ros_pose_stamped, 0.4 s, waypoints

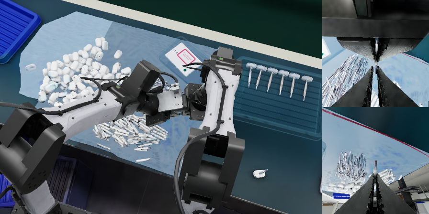R 381 -96 65, -14 33 -93, -94 -35 2, 6. L 371 -64 63, 24 -64 -73, -94 -35 1, 11. Camera 75 -115 890, 34 11 -93, 30 -95 0
right_pose: {position: {x: 0.3808, y: -0.0957, z: 0.0645}, orientation: {x: -0.806, y: 0.563, z: 0.156, w: 0.097}}
right_gripper: {position: 0.0058}
left_pose: {position: {x: 0.3708, y: -0.0637, z: 0.0626}, orientation: {x: 0.766, y: -0.528, z: 0.299, w: 0.211}}
left_gripper: {position: 0.0111}

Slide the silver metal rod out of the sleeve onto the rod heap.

right_pose: {position: {x: 0.3807, y: -0.0961, z: 0.0645}, orientation: {x: -0.806, y: 0.563, z: 0.156, w: 0.097}}
right_gripper: {position: 0.0049}
left_pose: {position: {x: 0.3688, y: -0.0625, z: 0.0638}, orientation: {x: 0.765, y: -0.530, z: 0.298, w: 0.212}}
left_gripper: {position: 0.0000}
